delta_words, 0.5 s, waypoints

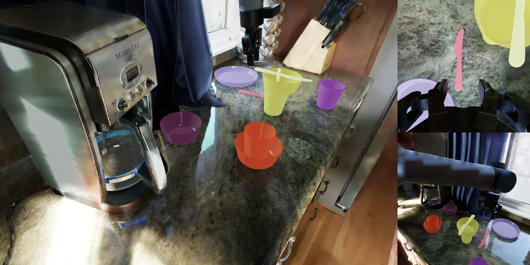R 187 287 819, 15 99 -8, -49 0 -87, 48. Camera 430, -1 59 80, 100 1 0

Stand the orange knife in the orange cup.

R right 3 down 69 away 11 cw 2 close 3
